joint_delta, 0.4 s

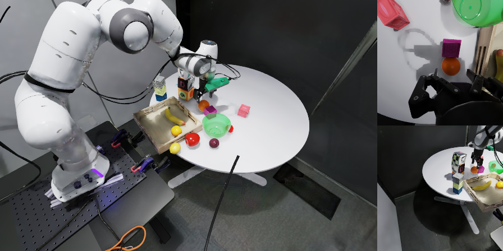R joints -6 44 5 -96 -5 141 -76, 678 -19 77, 1 0 -100, -98 21 -1, 88. Camera 55 -542 758, 46 48 -75, 73 -69 0

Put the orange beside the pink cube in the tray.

R504548496517496535503500
